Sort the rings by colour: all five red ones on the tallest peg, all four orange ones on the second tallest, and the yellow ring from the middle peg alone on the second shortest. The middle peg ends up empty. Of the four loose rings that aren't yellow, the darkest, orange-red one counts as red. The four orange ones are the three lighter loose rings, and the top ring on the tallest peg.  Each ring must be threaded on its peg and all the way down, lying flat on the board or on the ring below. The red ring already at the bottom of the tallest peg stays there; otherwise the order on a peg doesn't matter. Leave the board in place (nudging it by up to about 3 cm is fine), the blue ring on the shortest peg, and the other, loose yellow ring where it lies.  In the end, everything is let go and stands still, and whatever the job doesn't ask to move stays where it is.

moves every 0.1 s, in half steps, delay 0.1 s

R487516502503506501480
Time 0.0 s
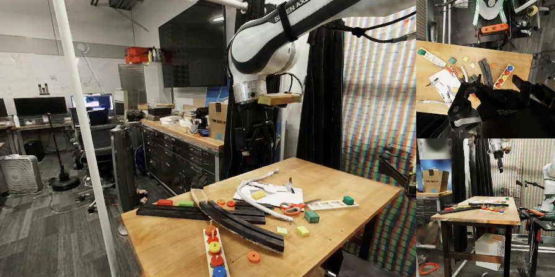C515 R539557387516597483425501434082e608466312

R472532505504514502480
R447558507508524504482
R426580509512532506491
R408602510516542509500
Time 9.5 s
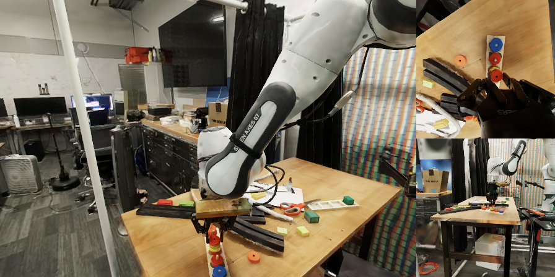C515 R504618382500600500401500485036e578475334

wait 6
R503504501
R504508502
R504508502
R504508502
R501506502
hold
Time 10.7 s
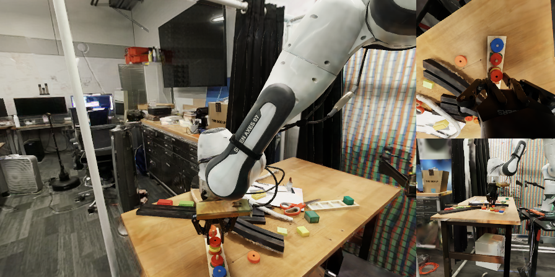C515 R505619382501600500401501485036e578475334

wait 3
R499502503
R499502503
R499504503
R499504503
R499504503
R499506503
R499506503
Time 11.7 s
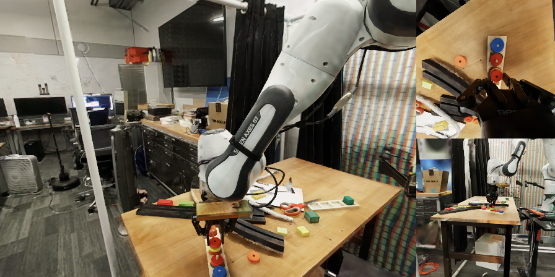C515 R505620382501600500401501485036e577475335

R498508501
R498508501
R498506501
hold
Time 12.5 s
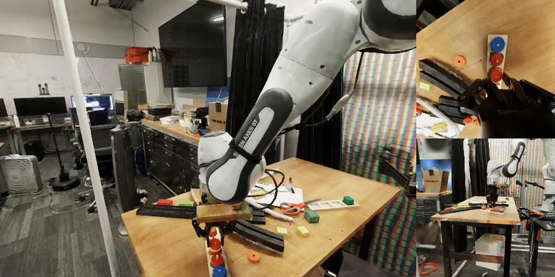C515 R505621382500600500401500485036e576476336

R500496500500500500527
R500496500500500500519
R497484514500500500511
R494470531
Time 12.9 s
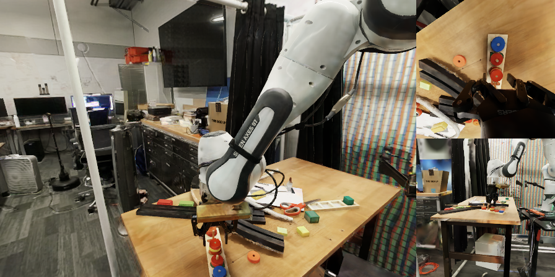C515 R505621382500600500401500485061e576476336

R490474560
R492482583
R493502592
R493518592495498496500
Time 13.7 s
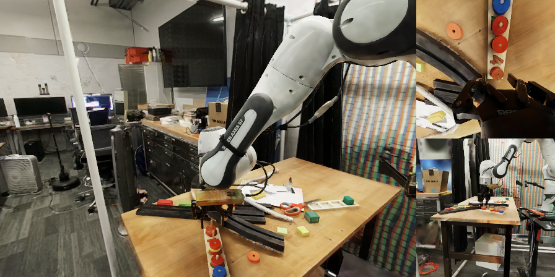C515 R503623402499600502401500487062e573481344

R495502496
R497494495
R498492494
R500492493
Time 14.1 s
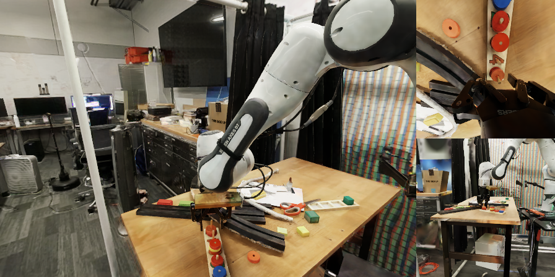C515 R502625403500600502401500487062e571483345

R502494492
R502494492
R500494493
R501494494
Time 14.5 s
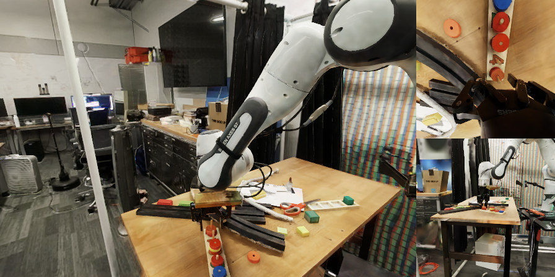C515 R502624403500600500401500485062e571483345

R502496496
R503496498
R503496498
R502496499
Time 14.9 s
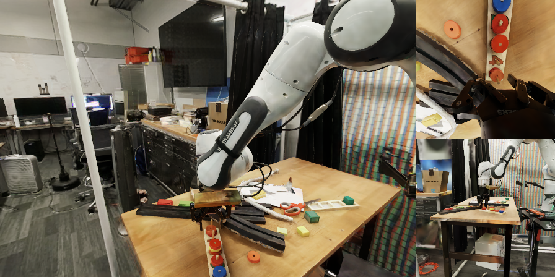C515 R502624402500600499401500485062e571483345

R502496499
hold
hold
hold
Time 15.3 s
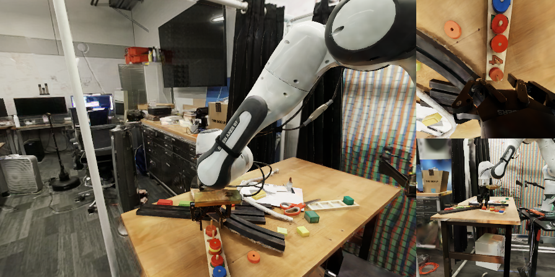C515 R502624402500600500401500485062e571483345

R502502496
R502502496
hold
hold
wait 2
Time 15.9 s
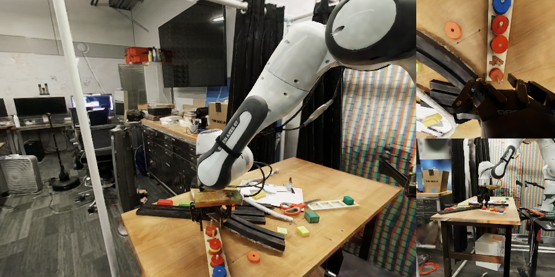C515 R502624402500600499401500485062e571483345

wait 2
R498500501503500501460
R500500500503500501460
R498500501503500501460
R498502501503500501460
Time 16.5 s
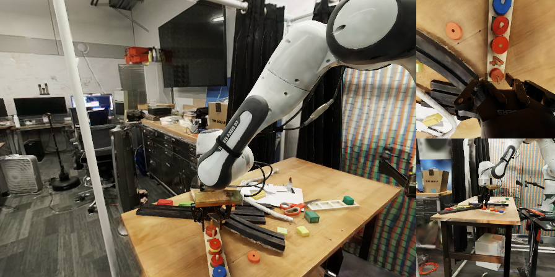C515 R502624402500600499401500485047e572483345

R497502502503500501460
R498502504503500501465
R501502502500500500465
R504502499499500498465
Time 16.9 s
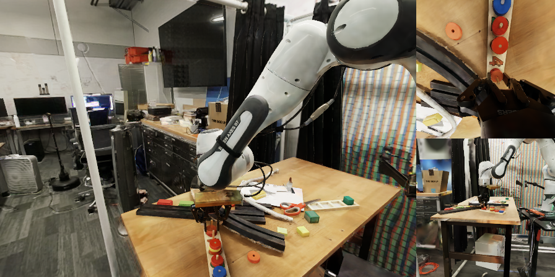C515 R502624402500600499401500485036e572482345

R507488495
R510474493498500497490
R508458494
R507446495
R507438495
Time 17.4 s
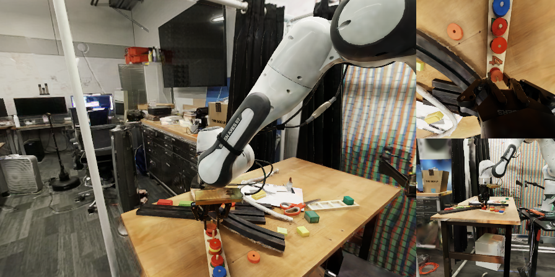C515 R502621402500600500401500485036e573481344

R504438495
R505438489498500497490
R504442485
R507462461
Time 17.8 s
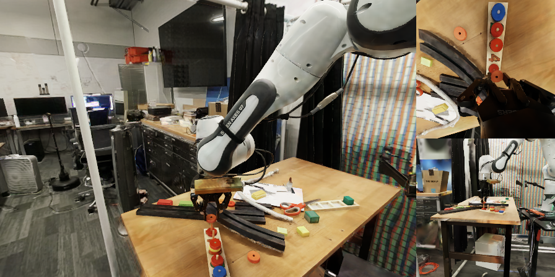C515 R502612402500600501401500485036e576478340

R513482438497502499490
R513510435
R512530440
R508538465
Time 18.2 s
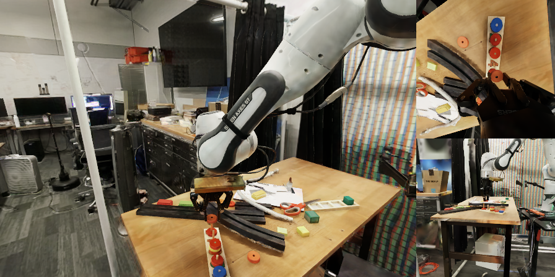C515 R503610395501600501401501485036e579475336

R504540485
R499530498
R495520503
R493514507
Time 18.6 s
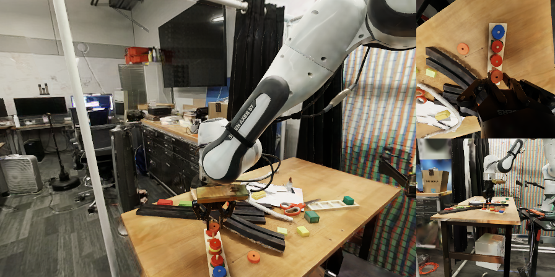C515 R505614391500600500401500485036e579475336

R491510508
R491510508
R493510507
R493510507
R493508507
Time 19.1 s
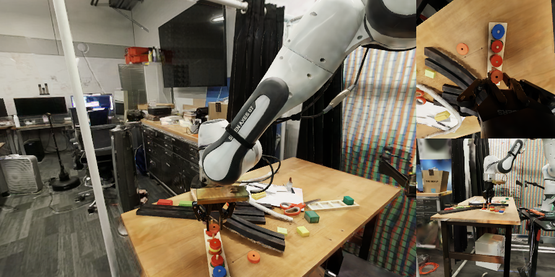C515 R505615391500600500401500485036e578475336

R493504507
R495500506
R498500504
hold
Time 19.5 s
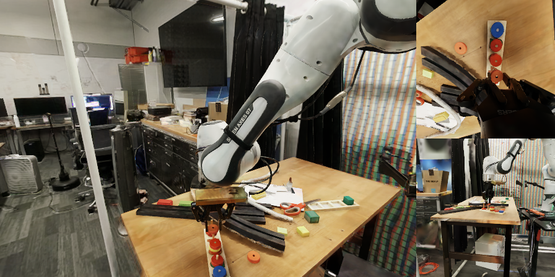C515 R504616392500600500401500486036e577476337

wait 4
R502502499
R502506499
R502508499
R502508499
R500506500
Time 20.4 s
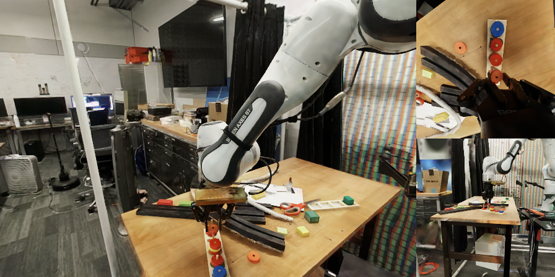C515 R504616392500600500401500486036e577476337

R500504500
R498504501
hold
hold
hold
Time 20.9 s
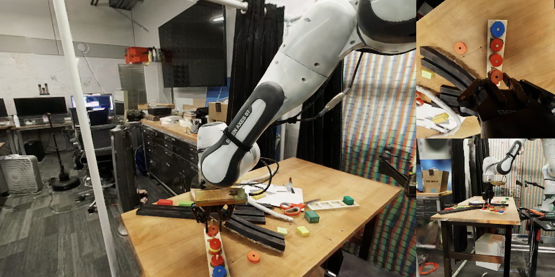C515 R504617392500600500401500486036e577477338

R498502501
R501502502
R501506502
R501508502
R500506500
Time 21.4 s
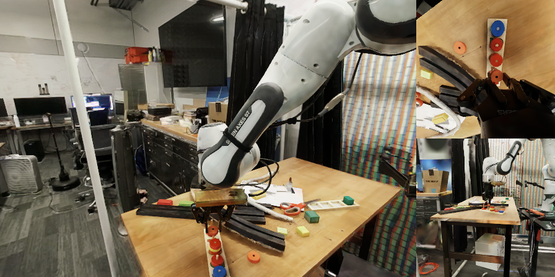C515 R504617392500600500401500486036e576477338

R500504500
hold
hold
hold
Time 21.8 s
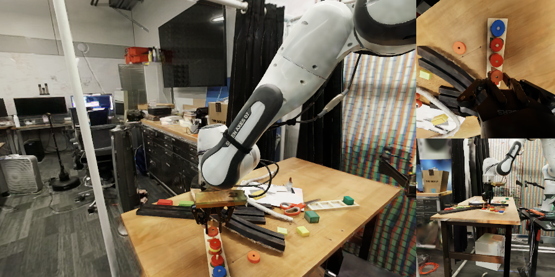C515 R504618392500600500401500486036e576477338

R500510500
R500522500
R502534499
R502540499
R502542499
R503540501
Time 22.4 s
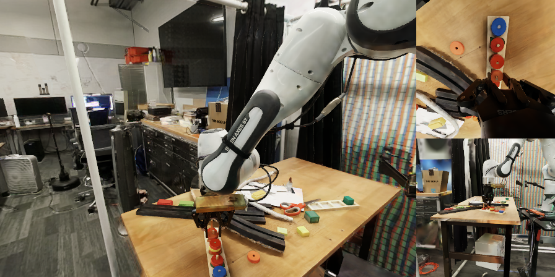C515 R503622392500600500401500486036e574479340

R501526502
R501514502
R499504503
hold
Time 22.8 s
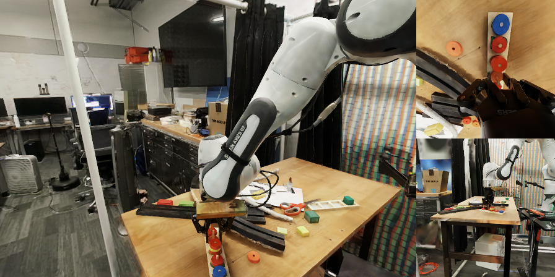C515 R504626392499600499401499486036e572481342

hold
R501500502502498499527
R501500502502498499527
R501498502502498499527
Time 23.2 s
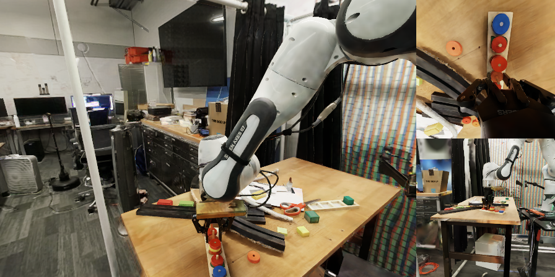C515 R504626392500600499401499486039e572481342

R500498500502500499519
R499478498502500499511
R499458498
R504442488
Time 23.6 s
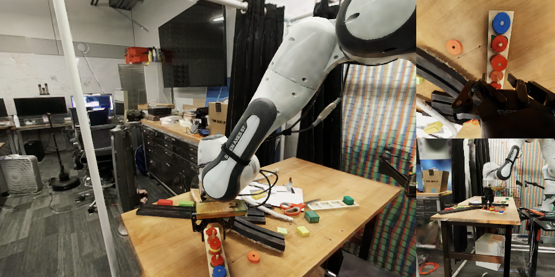C515 R503626392500600500401500485062e572480341

R509428474
R519446446
R527466419
R530496421497502495500
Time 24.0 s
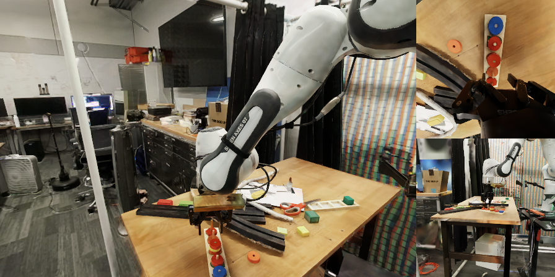C515 R501620391498600502401499485062e574478339

R530516438
R524514464
R518506483
R513500491
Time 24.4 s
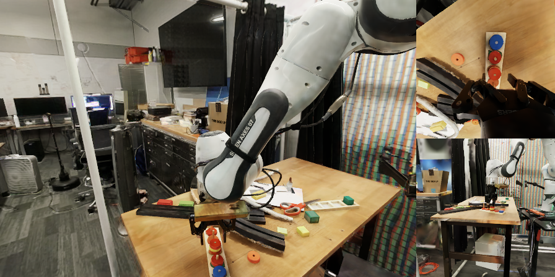C515 R504621383501600500401501485062e575477336

R510496493
R510496493
R508496494
R508494494
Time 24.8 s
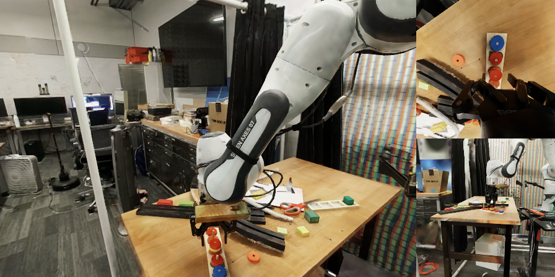C515 R504622383501600500401501485062e575477336

R505492497
R503492498
R502494499
hold
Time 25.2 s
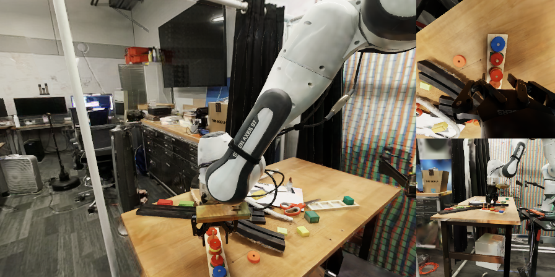C515 R505621382500600500401500486062e576476335

hold
hold
hold
hold
R498500501500500500460
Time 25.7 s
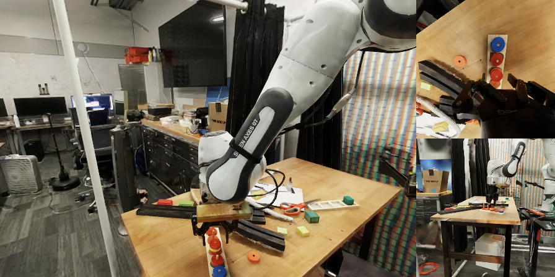C515 R505621382500600500401500486062e577476335

R497500499500500500460
R497500499500500500460
R498500501500500500460
R498500501500500500460
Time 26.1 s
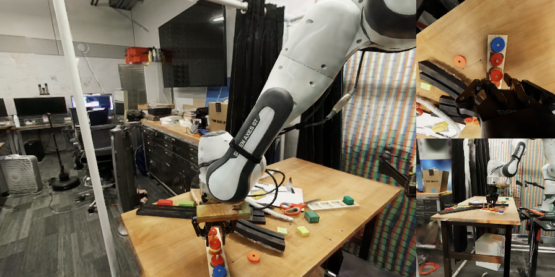C515 R505621382500600500401500486039e577476335

R498500501500500500465
R502500499499500498465
R503500498499500498465
R507488495498500497490
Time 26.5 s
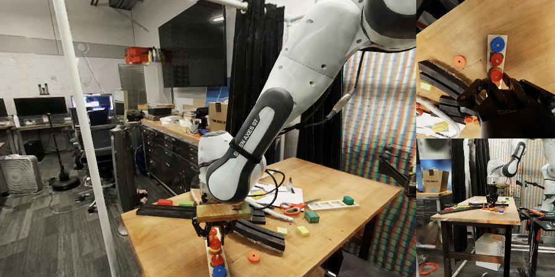C515 R505621382500600500401500486036e577476335

R510476490497500495490
R509460492
R505448494
R502444506497500499490
R500444517
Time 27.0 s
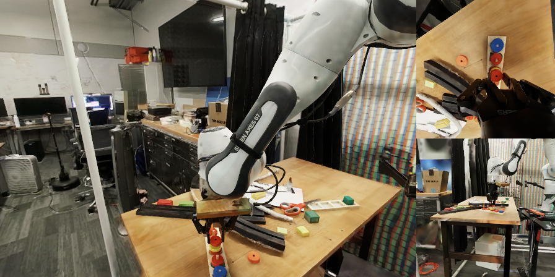C515 R505617382501600501401501485036e579474333

R497456538
R492466556
R488476571
R482484580494498499490
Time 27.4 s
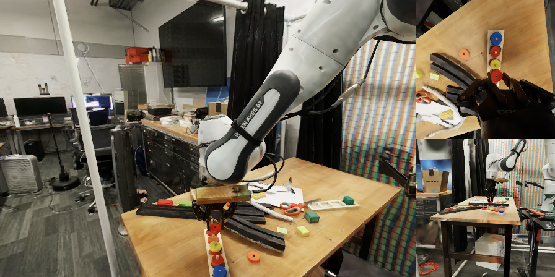C515 R505610388500600502401500487036e581473333

R478500578
R478514574494498499490
R481530550493498500490
R483540529492496498490
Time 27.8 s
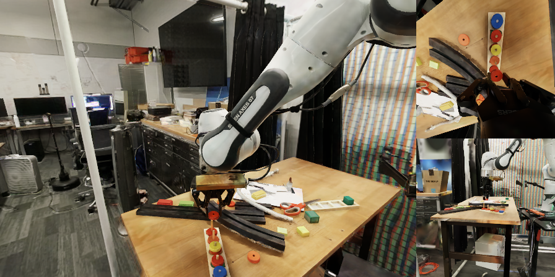C515 R504608400499600503401500487036e580475336

R486534512492496498490
R486524505494496499490
R488514504
R489508502
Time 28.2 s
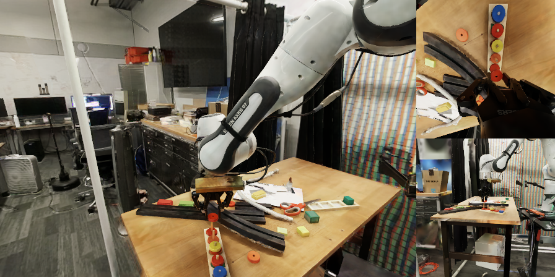C515 R503612402501600502401501487036e577477339

R489506502
R489506502
R491506501
R494506502
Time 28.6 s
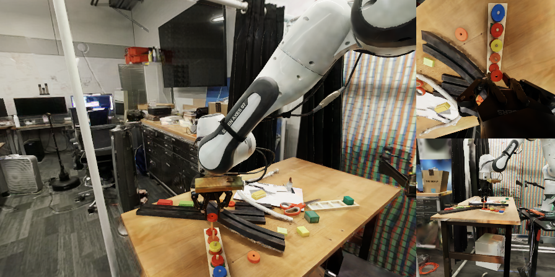C515 R503612402500600501401500486036e577478340

R497504499
hold
hold
R503498498
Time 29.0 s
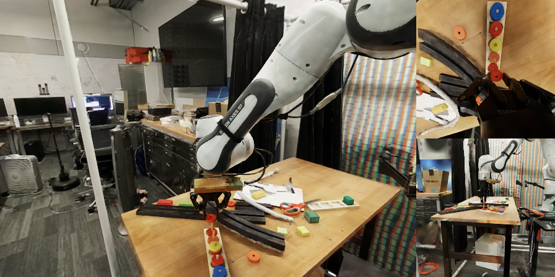C515 R502613403500600501401500485036e576478340

R503496498
R503496498
hold
hold
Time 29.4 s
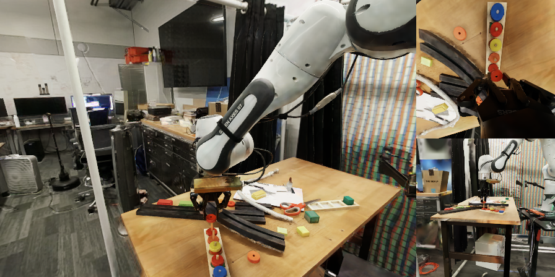C515 R502613402500600500401500485036e576478340

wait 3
R503502498
R503506498
R503508498
R503508498
R503508498
R503510498
R503510498
R503510498
R503508501
R499506503
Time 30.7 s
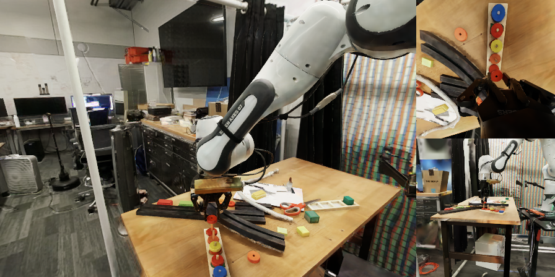C515 R503613402501600500401501485036e576478340

R498504504
R498504504
R496504505
R497504502
R498508501
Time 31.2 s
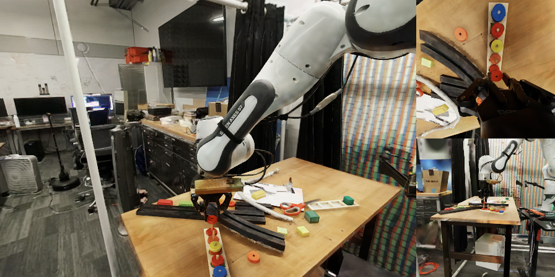C515 R503614402501600500401501485036e575478341

R498510501
R498506501
hold
hold
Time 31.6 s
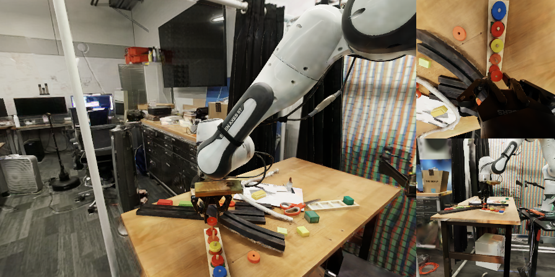C515 R503616402500600500401500485036e575479341

R498496501
R498494501
R500494500
R500496500
R500496500
R500496500
R500496500
R500496500
R500496500
R500496500
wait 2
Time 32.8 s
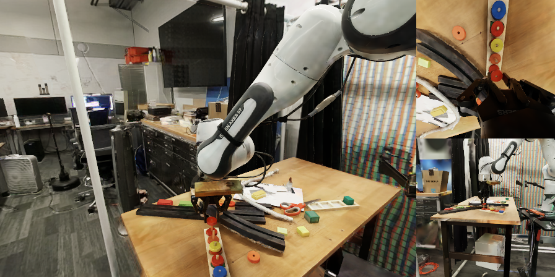C515 R502615402500600500401500485036e575479341

R502510499
R502522499
R502534499
R502546499
R501552502
R499554503
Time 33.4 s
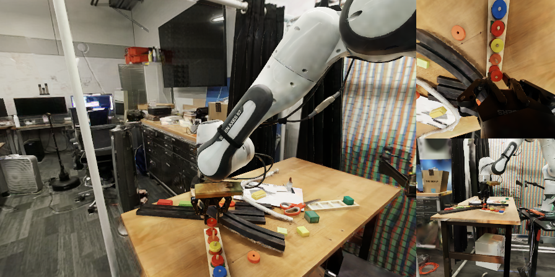C515 R502617402500600500401500485036e574480342

R499542503
R501530504
R499520506
R499514506
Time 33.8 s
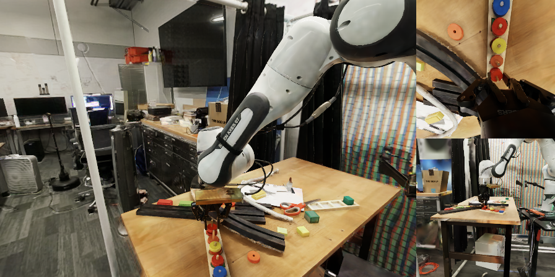C515 R502622402500600500401500485036e572482344

R499512506
R499512506
R499512506
R499510503
R498506501
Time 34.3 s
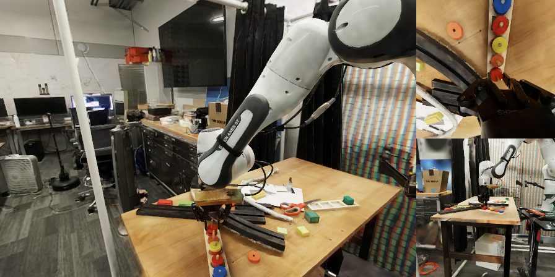C515 R503623402500600500401500485036e572482344

hold
hold
hold
hold
